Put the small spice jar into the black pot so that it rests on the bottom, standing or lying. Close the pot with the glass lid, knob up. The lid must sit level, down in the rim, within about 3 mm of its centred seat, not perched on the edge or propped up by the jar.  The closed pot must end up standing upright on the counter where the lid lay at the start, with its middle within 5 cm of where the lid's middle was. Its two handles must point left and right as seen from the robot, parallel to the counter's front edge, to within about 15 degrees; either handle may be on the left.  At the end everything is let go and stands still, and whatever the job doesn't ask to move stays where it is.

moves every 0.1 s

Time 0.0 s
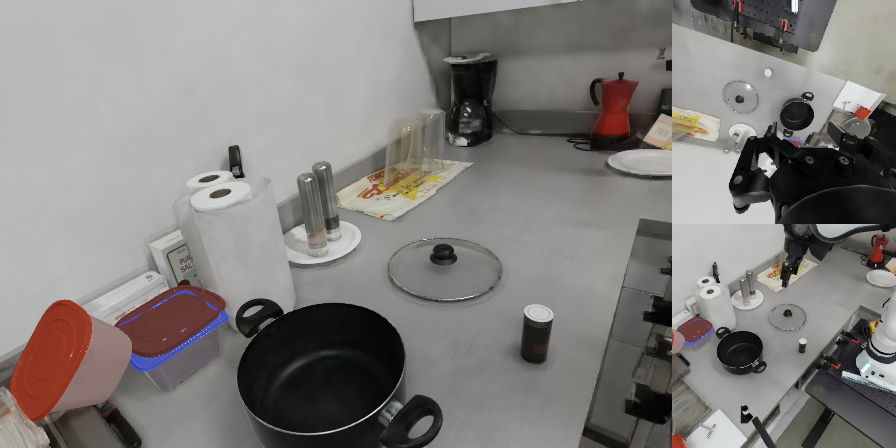C527 R544498349487599502461497408087e667433310

R500510503
R499519506500500499500
R500532510500500498500
R500542514
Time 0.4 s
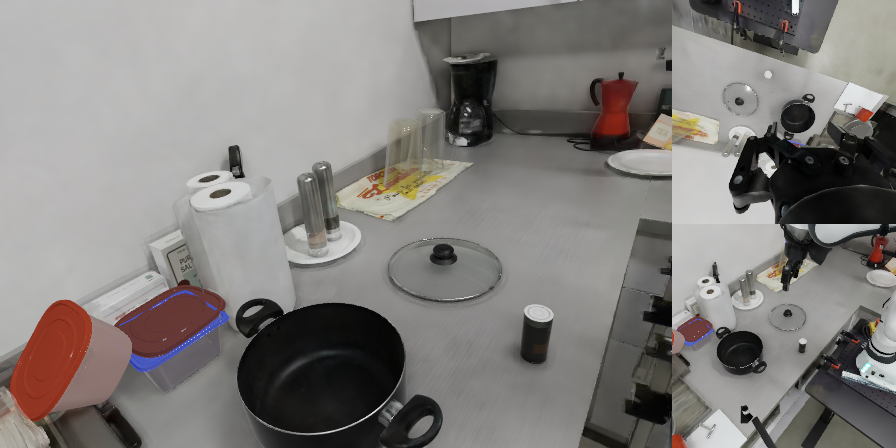C527 R544503349489599501461497408087e667433310

R499535513
R501537515500500499500
R502538516
R503541518
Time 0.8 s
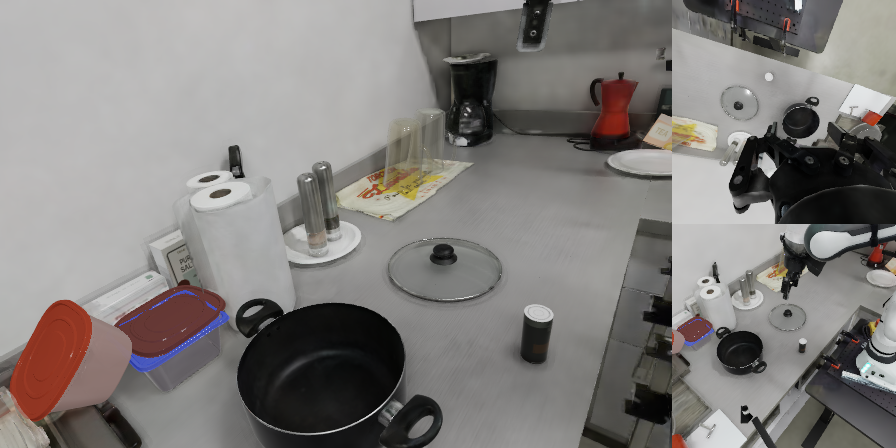C527 R545514352490600501460497409087e664432311

R505545518501499499500
R507547518
R508547518
R508547518501498499500
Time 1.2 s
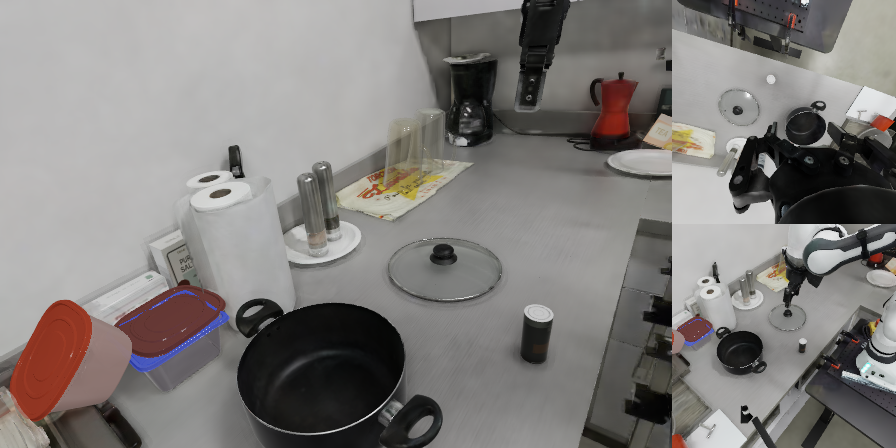C527 R547528356492600500459497409087e661431313

R509547518
R509546518501499499500
R509547518
R509547518501499498500
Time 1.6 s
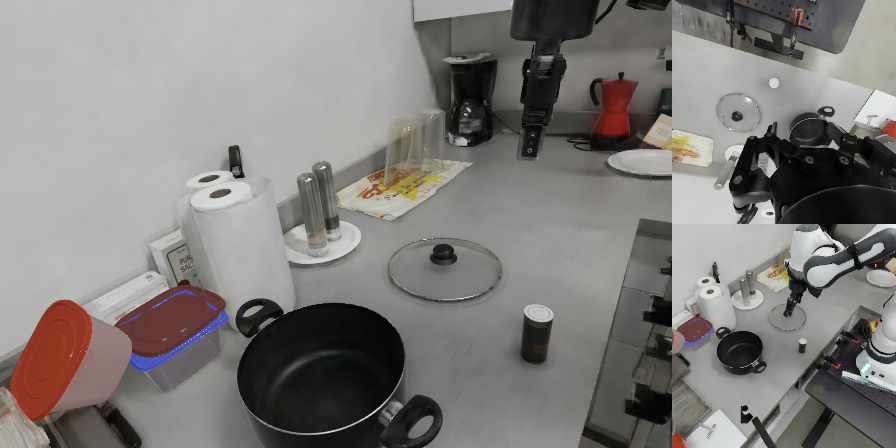C527 R550542359493600500459497409087e657430315

R509547518
R509547518
R509548518
R509548518501498499500
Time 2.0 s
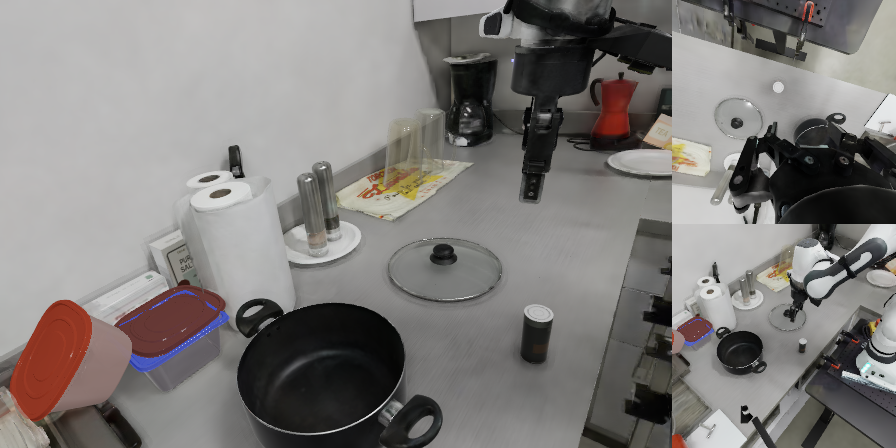C527 R554556362494600500459498409087e649429320

R510549517500498498500
R509549517
R508549517
R510549516500499499500
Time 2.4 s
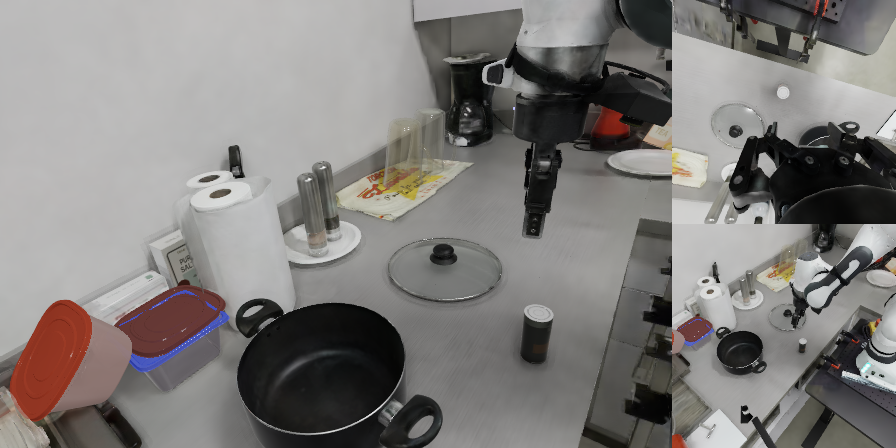C527 R557569366496600500459498409087e640428326

R512550515500499498500
R513550514
R513551513
R512550511501499499500
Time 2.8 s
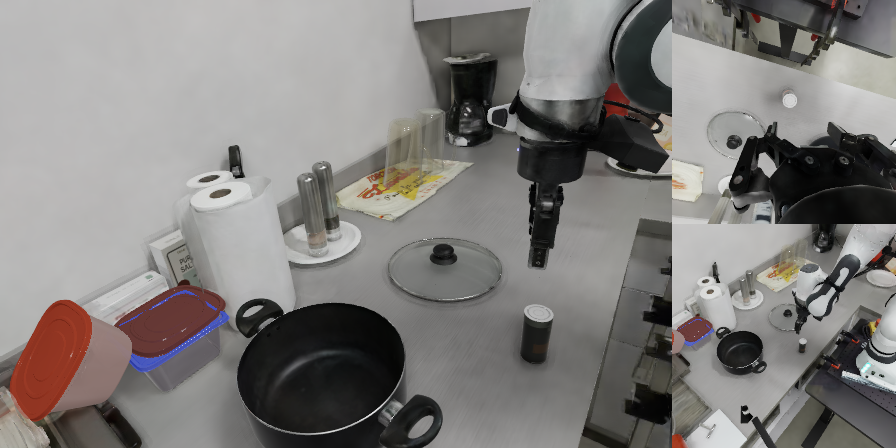C527 R561583369498600500460499408087e629430335

R511546510
R507538508
R505532506500501499500
R503526505
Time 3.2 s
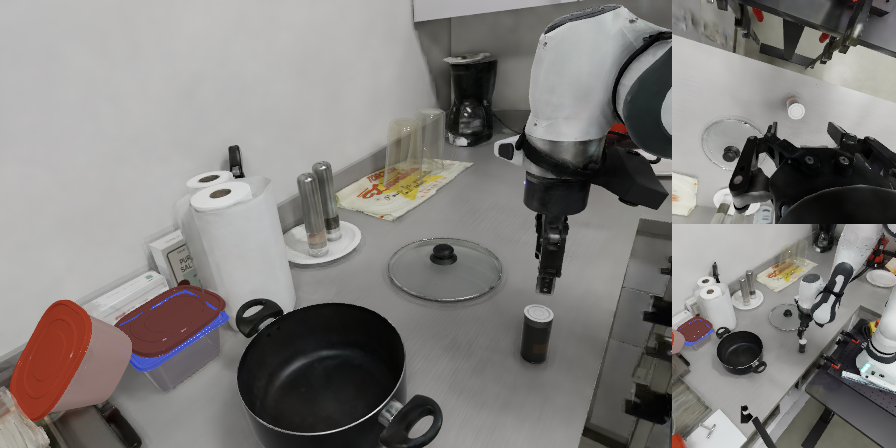C527 R565594370500600500460499408087e620434343

R500522505
R497519505
R496516504
R495514504
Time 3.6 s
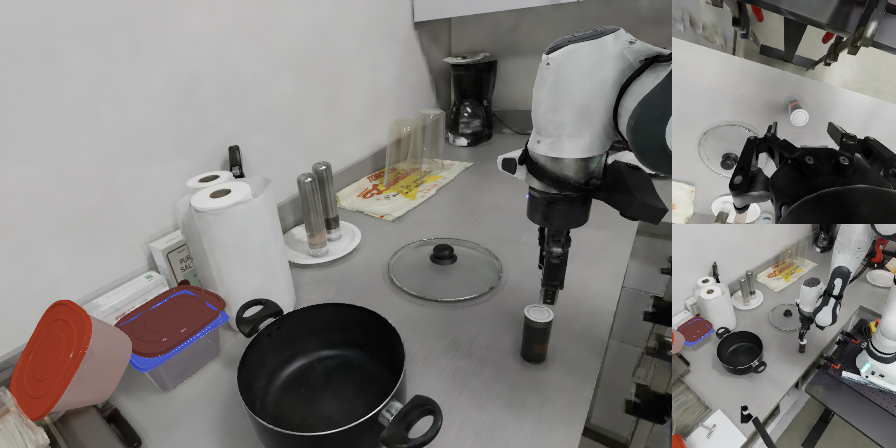C527 R567599370500600499460499408087e615436346

R495513504
R495513504
R496513504
R496510504
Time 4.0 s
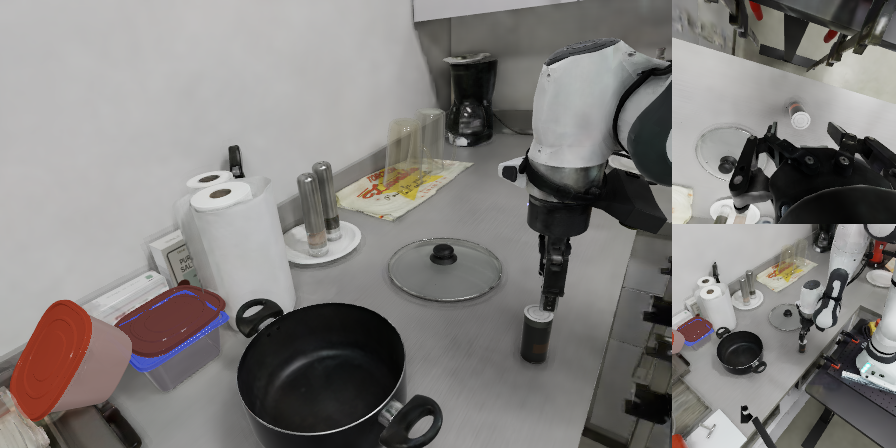C527 R567602370500600499460499408087e612438348

R495507504
R494504504
R494503504
R495502503
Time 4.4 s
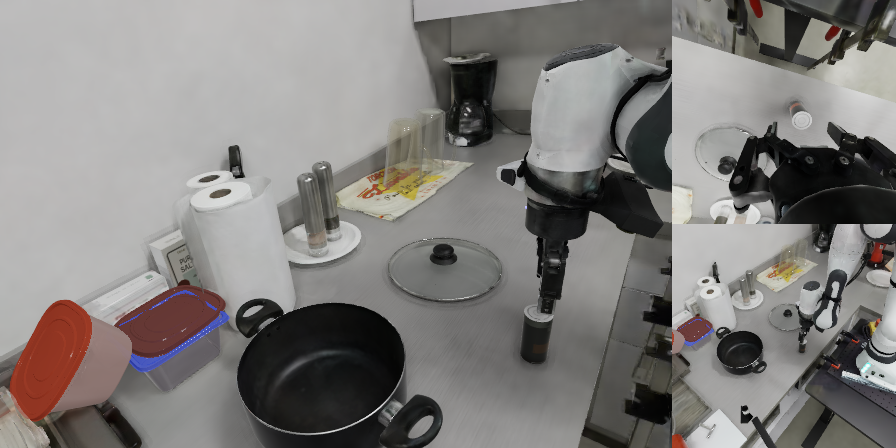C527 R567603371500600500460500408087e611439349

R497502502
R499501501
hold
hold
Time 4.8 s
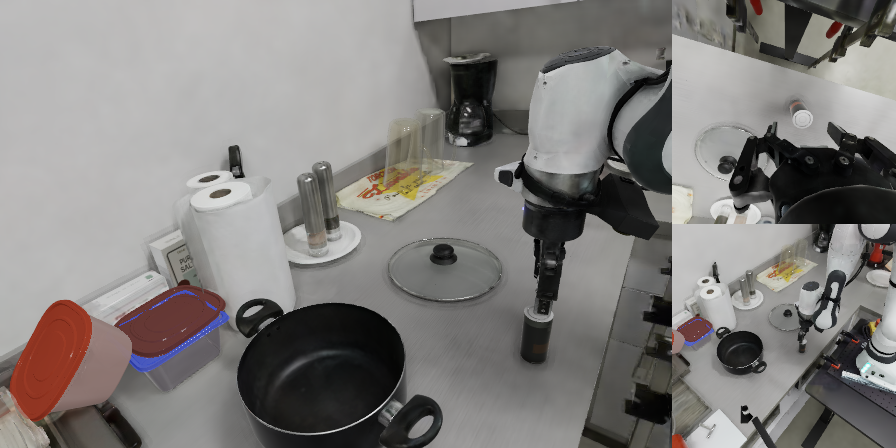C527 R566603371500600500460500409087e610439349

hold
hold
R498506500499500499479
R497512501499500499479
R495521501499500499481
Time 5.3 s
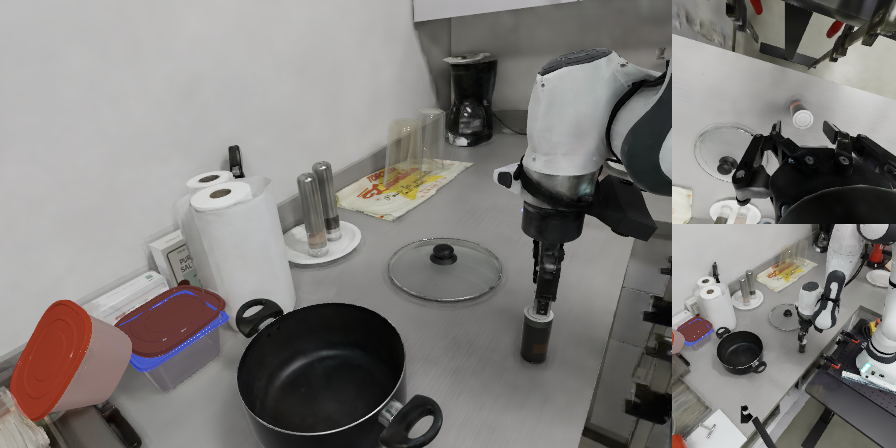C527 R566605371500600500460500409070e608440350

R494528500500500500491
R496530499
R498529498
R499524498
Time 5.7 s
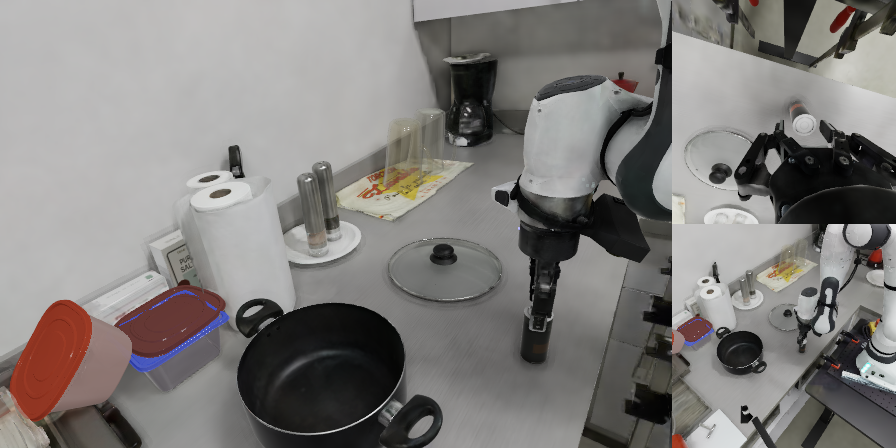C527 R565612371500600500460500408065e601446352

R500519499
R500514500
R500511500
R500508500
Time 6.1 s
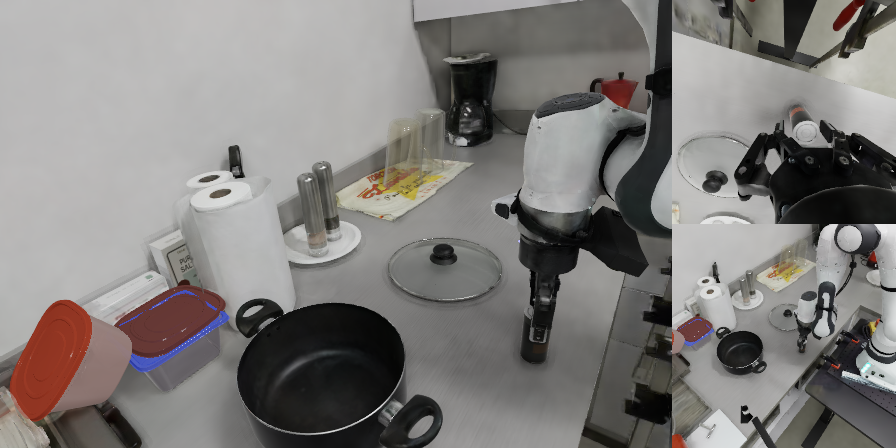C527 R565616370500600500460500408065e596449354

R500507500
R500504499
R500502499
hold
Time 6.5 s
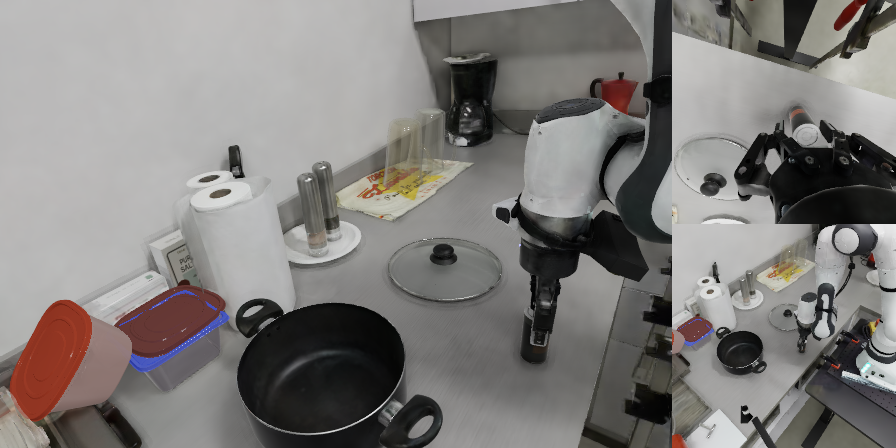C527 R566618370500600500460500408065e595450354

R500500500
R500500500500501500460
R500500500500500500460
R500500500500500500460
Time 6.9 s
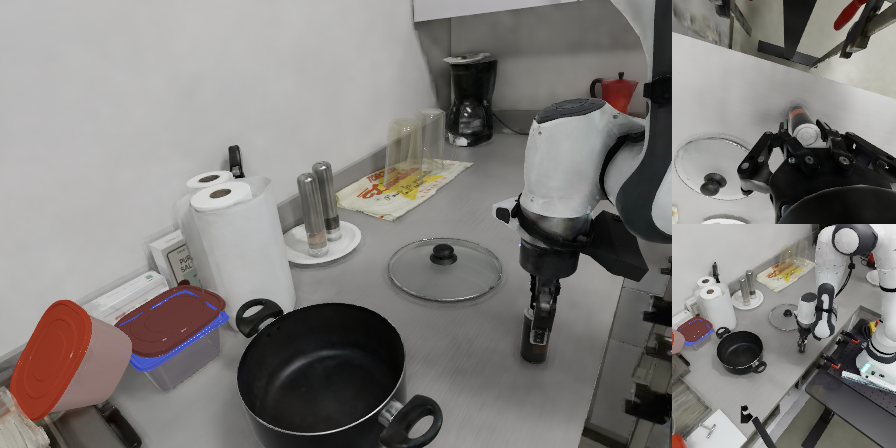C527 R566618370500600500460500408048e595450354

R500500500500500500460
R500500500500500500460
R500500500499500499460
R500500500499500499460
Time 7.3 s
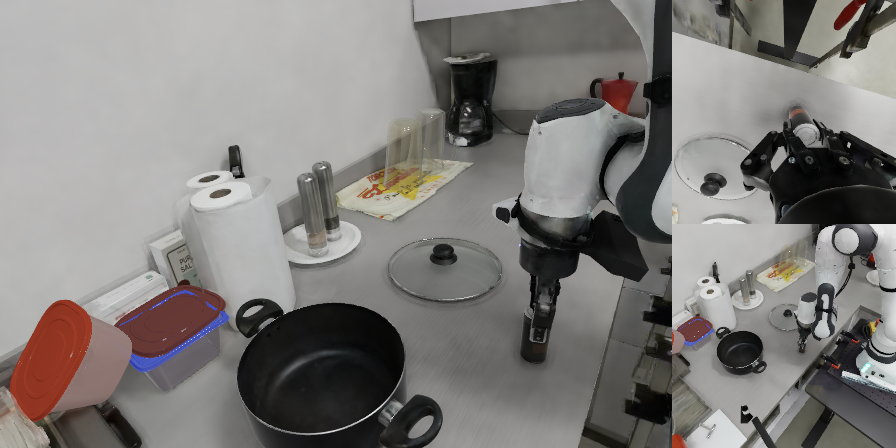C527 R565617370500600500460500408041e595451354

R500500500499500499460
hold
hold
hold
hold
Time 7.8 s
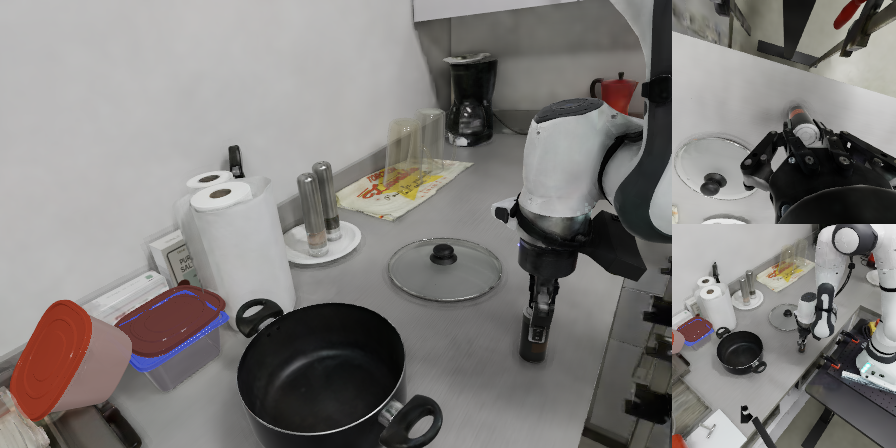C527 R565617370500600500459500409041e595450354

R503490497
R505479496
R502463494
R498448493
